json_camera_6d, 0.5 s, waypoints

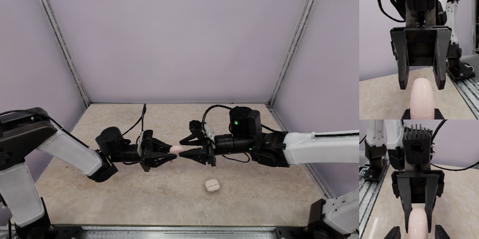R 13 86 533, -96 13 24, 5 -76 65, 34. L -22 104 558, 99 -3 -11, -5 76 -64, 20. Camera 642, -1 -77 -64
{"right": {"position": [0.013, 0.086, 0.533], "rotation": [-0.266, -0.634, -0.726, 0.054, -0.762, 0.645], "gripper": 0.034}, "left": {"position": [-0.022, 0.104, 0.558], "rotation": [-0.109, -0.644, -0.757, -0.048, 0.764, -0.643], "gripper": 0.020}}

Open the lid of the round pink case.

{"right": {"position": [0.013, 0.088, 0.535], "rotation": [-0.272, -0.635, -0.723, 0.055, -0.760, 0.647], "gripper": 0.034}, "left": {"position": [-0.022, 0.104, 0.558], "rotation": [-0.108, -0.644, -0.757, -0.048, 0.764, -0.643], "gripper": 0.013}}
